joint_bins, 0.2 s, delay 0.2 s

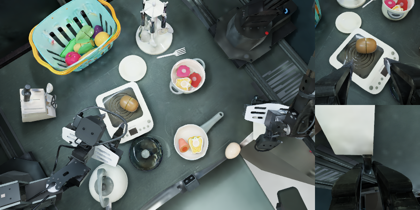R joints 60 17 26 3 74 6, -224 -345 33, 34 -29 -89, 64 77 0, 13. L joints -19 -9 44 66 38 -96, -12 84 149, 34 -68 -65, -89 -45 1, 50. Camera -123 13 716, 13 -10 -99, -58 -81 1

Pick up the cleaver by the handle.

128 128 128 128 127 128 0 128 128 128 128 128 128 205
